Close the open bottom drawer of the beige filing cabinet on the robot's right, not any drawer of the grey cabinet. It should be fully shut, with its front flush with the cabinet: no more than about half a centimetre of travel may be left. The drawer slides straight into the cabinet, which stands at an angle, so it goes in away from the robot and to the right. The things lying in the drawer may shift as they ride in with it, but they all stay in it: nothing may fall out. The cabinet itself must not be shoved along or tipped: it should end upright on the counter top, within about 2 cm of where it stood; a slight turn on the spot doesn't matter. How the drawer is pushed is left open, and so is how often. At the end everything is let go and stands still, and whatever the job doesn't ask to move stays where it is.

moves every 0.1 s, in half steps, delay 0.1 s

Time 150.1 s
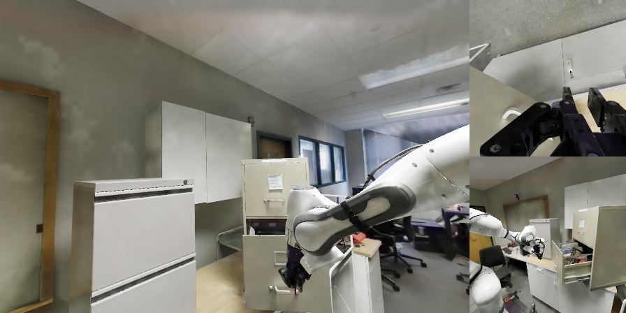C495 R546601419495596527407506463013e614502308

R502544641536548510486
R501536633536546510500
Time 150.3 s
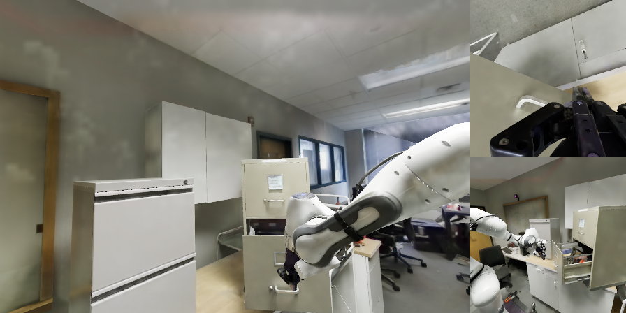C495 R547604429497593536403506475000e608501313

R500530627535546513500
R498518609531540512500
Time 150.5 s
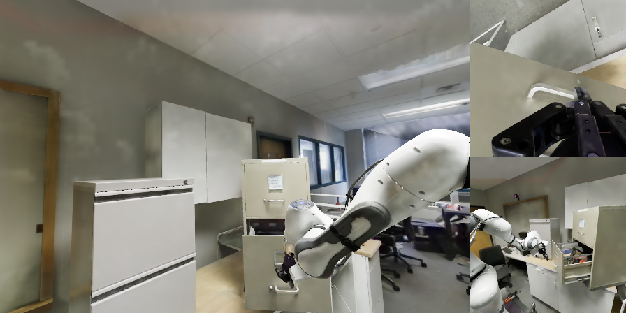C495 R548607438499589545401506487000e603500318

R496510593526536511500
R494502573520528511500
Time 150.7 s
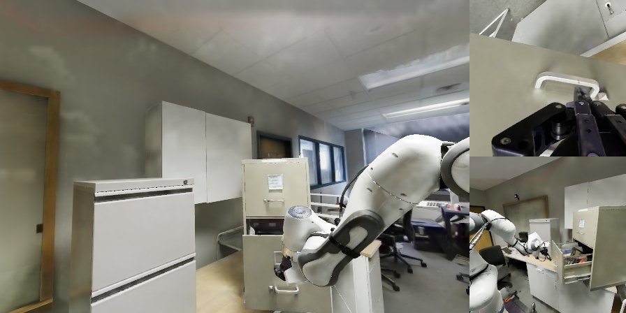C495 R548609444502586552400504496000e600500323

R494496558517522510500
R493494546510514507500
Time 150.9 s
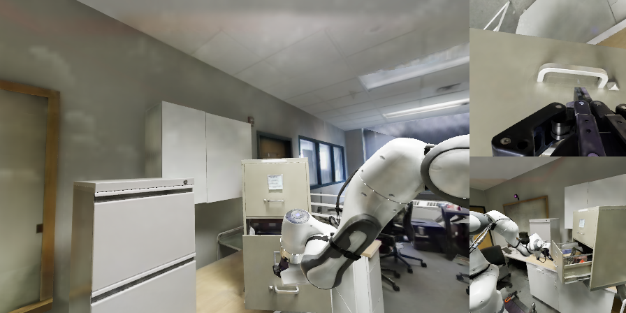C495 R548609448503583555400502503000e598500326

R495492539507508504500
R496492535503504503500
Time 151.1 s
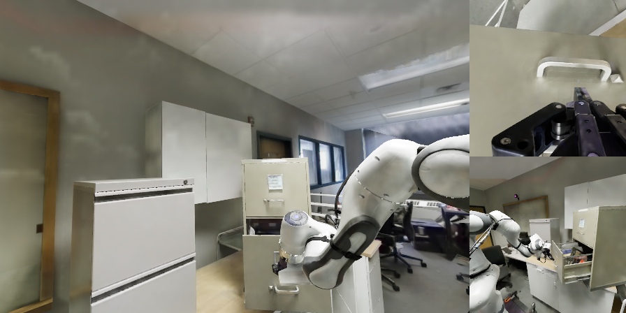C495 R548609450504583556400501505000e597500328

R497494532
R497496532
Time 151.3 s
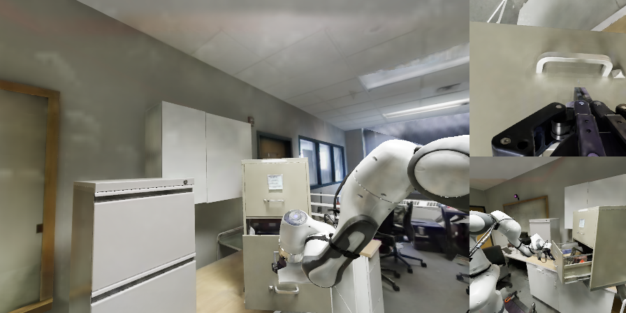C495 R548609452504582557400500506000e597500329

R499496532
R499496534
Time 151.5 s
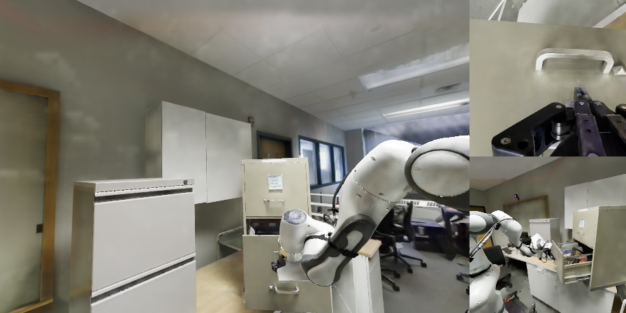C495 R548609453503582556400500506000e597500331

R499496534
R501494546
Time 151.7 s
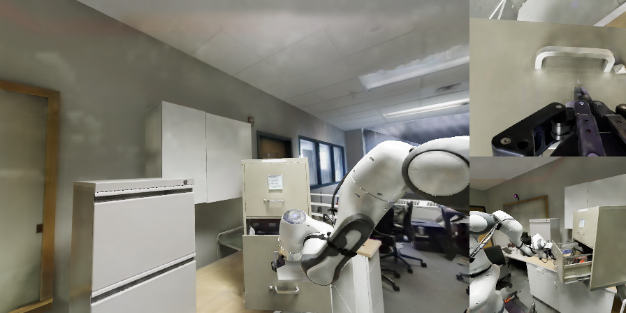C495 R548609454503583556400500506000e597500331

R505492559
R508490585
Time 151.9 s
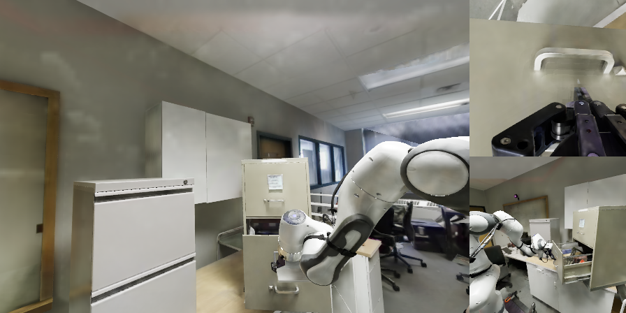C495 R548610454503583556400500506000e597501333

R512488611
R517488643
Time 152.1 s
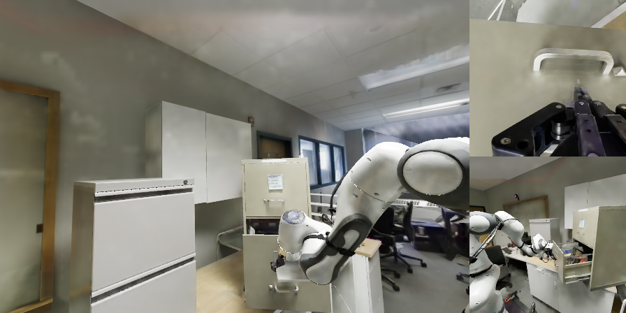C495 R548610457503583556400500506000e597501335

R520488667
R524488689
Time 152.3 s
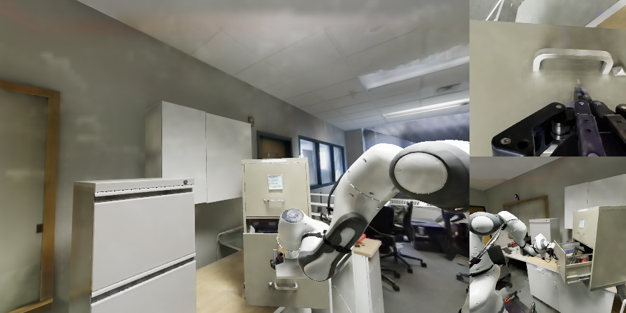C495 R549610464503583556400499507000e597502341

R526488703
R526488711
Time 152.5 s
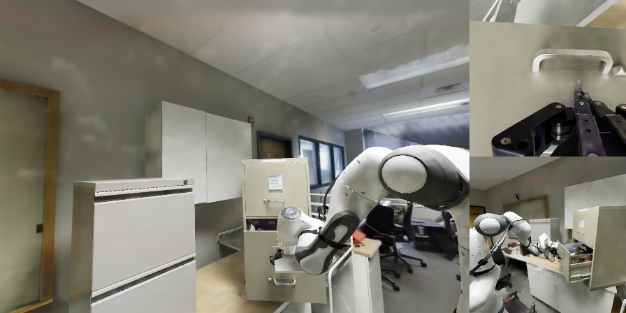C495 R550610473503583556400499507000e598504348

R527488715
R527488715
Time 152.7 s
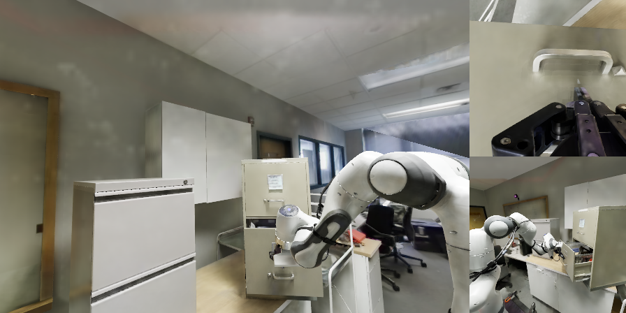C495 R551610484503583556400499507000e598507357

R527488713
R525488699
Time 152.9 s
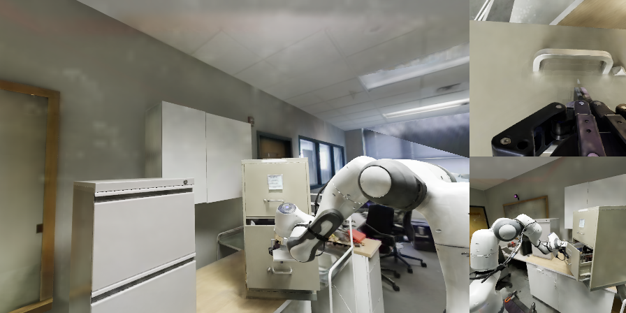C495 R553610496503583556400499507000e599511365

R523488687
R520490661
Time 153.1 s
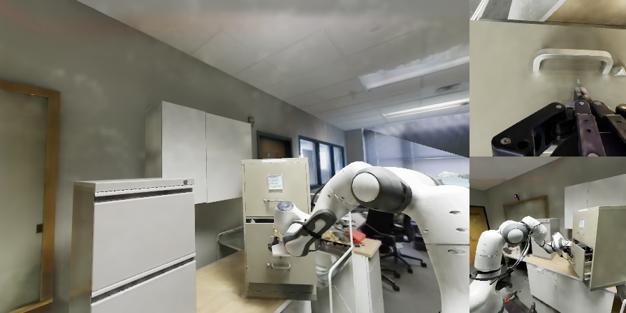C495 R554610507503583556400500507000e599515373

R517490639
R514490613
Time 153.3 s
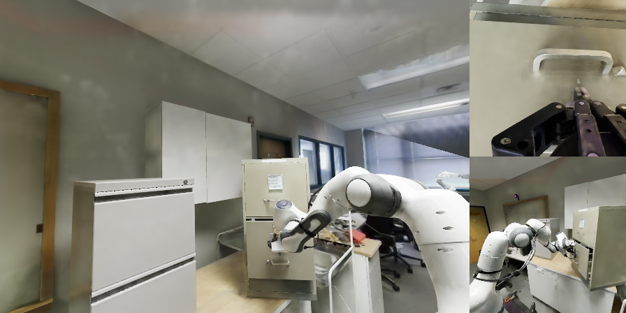C495 R555610515503583556400500507000e599520378

R512490592
R511490574
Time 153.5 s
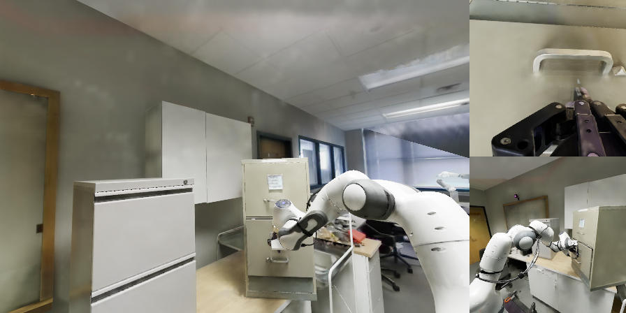C495 R556610520503583556400499507000e599523382

R510490562
R508490548
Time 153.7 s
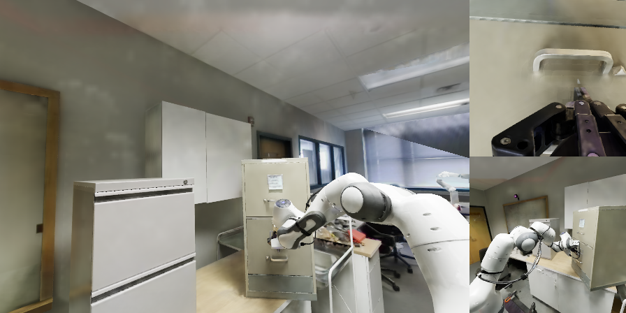C495 R556610523503583556400499507000e599524383

R508488543
R508488543
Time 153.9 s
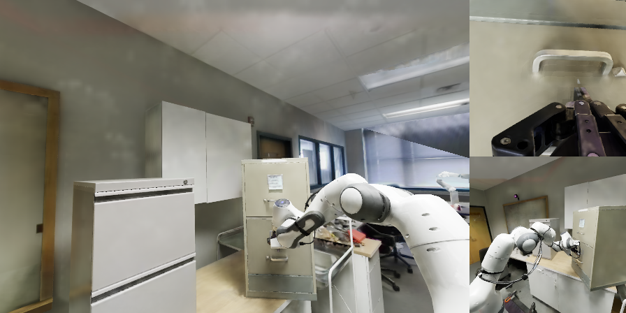C495 R556610523504583555400500507000e599525384

R508488543
R508488543
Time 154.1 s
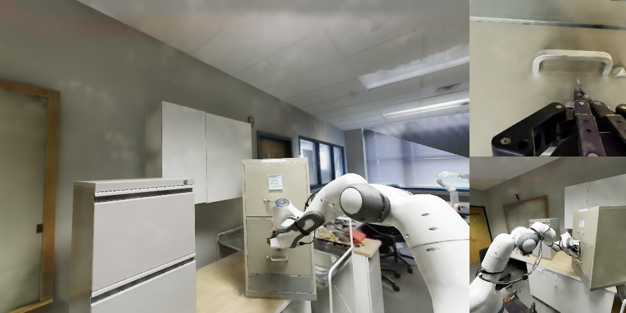C495 R556610522504583555400500507000e599525384

R508488543
R508488543
R508488543
R508488543
R508488543
R508488543
R508488543
R508488543
R500500500500500500500
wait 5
R498494471
R493492442
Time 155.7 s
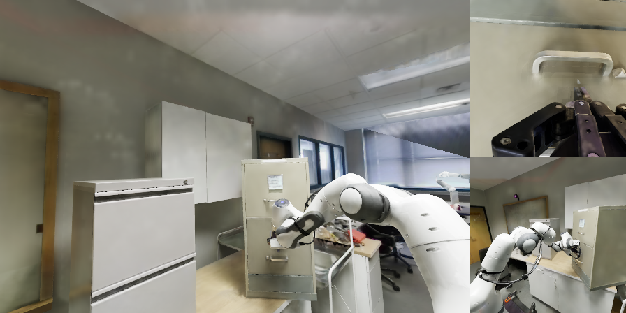C495 R555610522504583555400500507000e599525384

R494490421
R495460391500502500540
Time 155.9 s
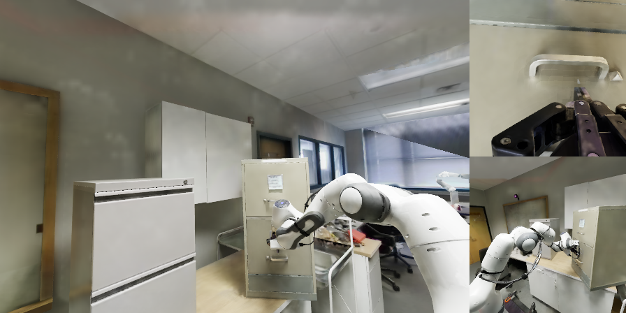C495 R554611519503583555400499506000e599523382

R498432371499504498540
R502402364499504498540
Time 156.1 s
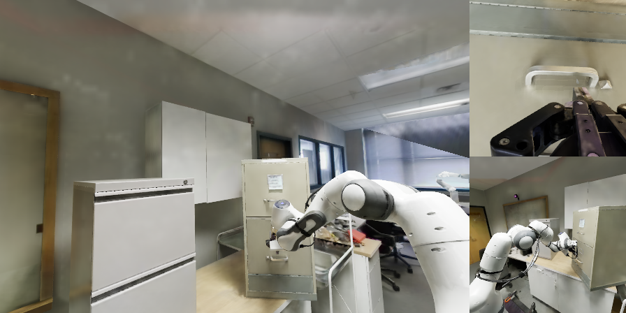C495 R552608513502583555400499505012e598519377

R503384362499504498540
R508412391499504498540
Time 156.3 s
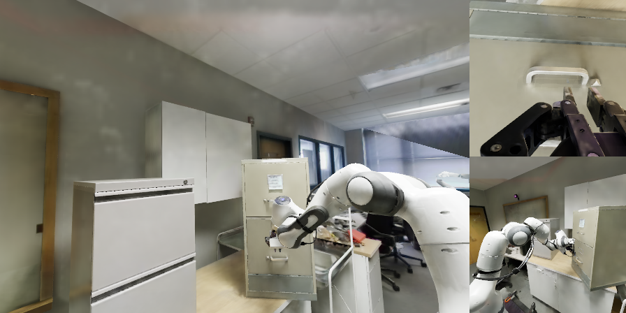C495 R551600506501583556400497506031e598513369

R514448421498502494540
R518484449496500493540
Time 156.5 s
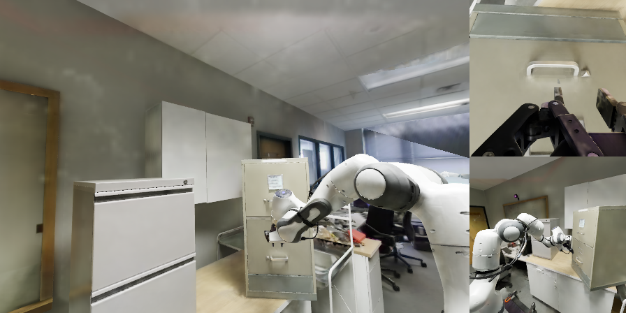C495 R551593500502582557400497507050e598509362

R516506468494500495537
R513512480494500495527
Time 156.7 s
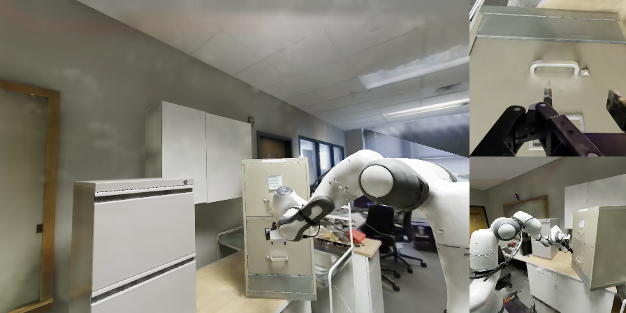C495 R551593498502582557400498507069e598508360

R512508484494500495518
R509500487497500497508
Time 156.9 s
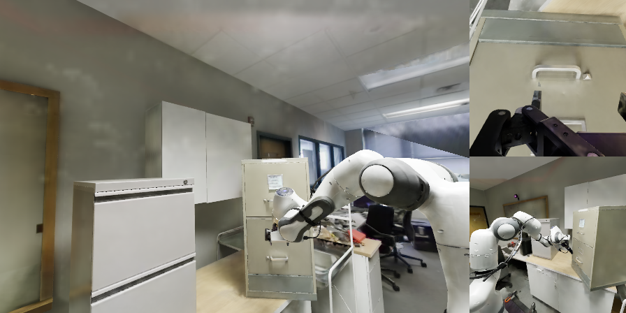C495 R552594497503583556400499507087e598508360

R504494491
R502492493
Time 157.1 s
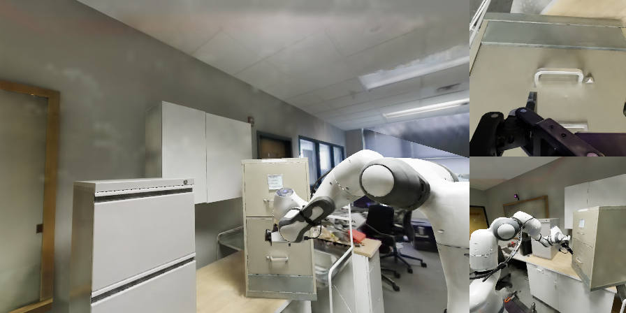C495 R553594497503583556400499507087e598508359

R501494496
hold
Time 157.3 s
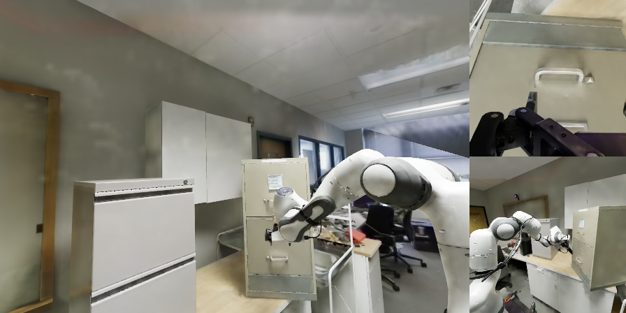C495 R553594496504583556400500507087e598507359

hold
hold
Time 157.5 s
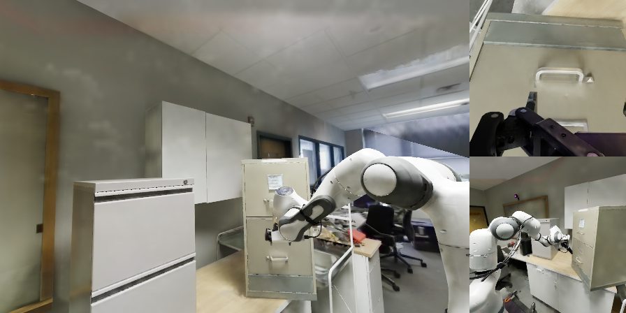C495 R553593496504583556400500507087e598507359

hold
hold
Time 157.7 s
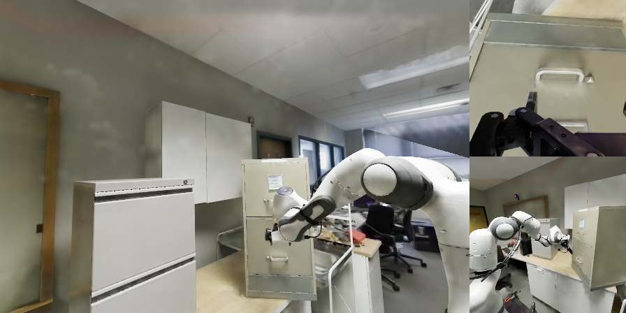C495 R553594496504583555400500507087e598507358

hold
hold
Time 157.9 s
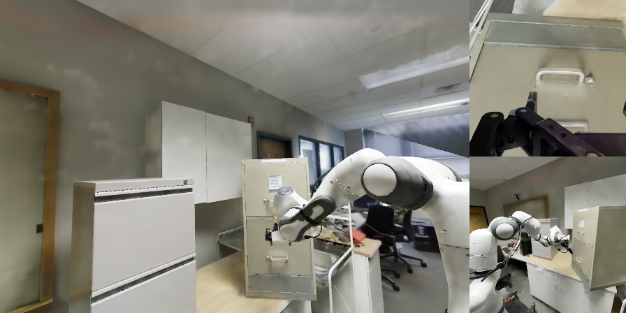C495 R553594496504583555400500507087e598507358

hold
hold
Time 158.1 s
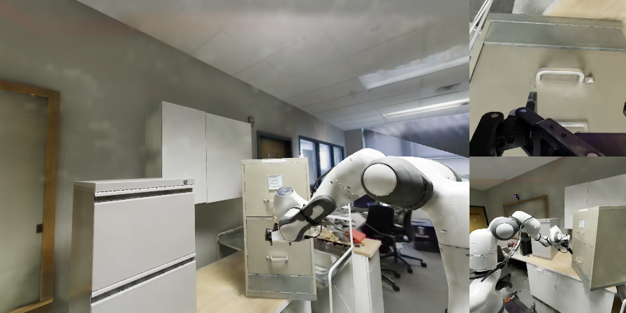C495 R553594496504583555400500507087e598507358

hold
hold
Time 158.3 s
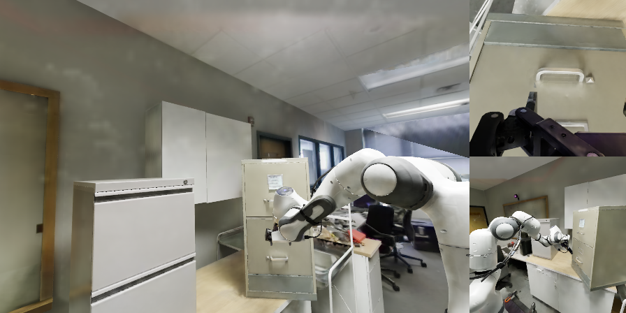C495 R553594496504583555400500507087e598507358

hold
hold
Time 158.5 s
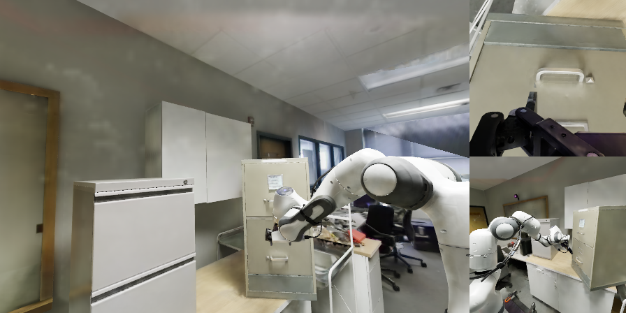C495 R553594496504583555400500507087e598507358

hold
hold
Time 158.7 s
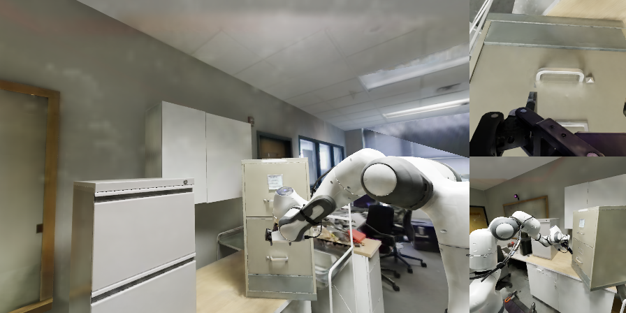C495 R553594496504583555400500507087e598507358

done
